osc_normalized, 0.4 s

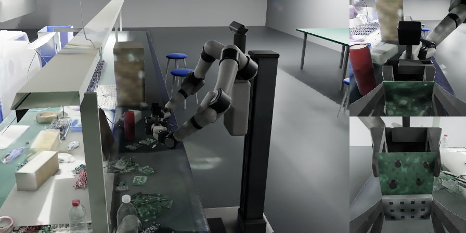R 403 19 113, 2 100 -1, 100 -2 3, 54. L 402 34 158, -1 -100 0, -100 1 -1, 54. Camera 492 1795 828, -10 -93 -34, -99 11 0

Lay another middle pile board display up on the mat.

[-0.007, 0.004, -0.007, 0.004, 0.002, 0.002, -0.03, -0.005, -0.001, 0.000, 0.000, 0.000, -0.007, -0.63]
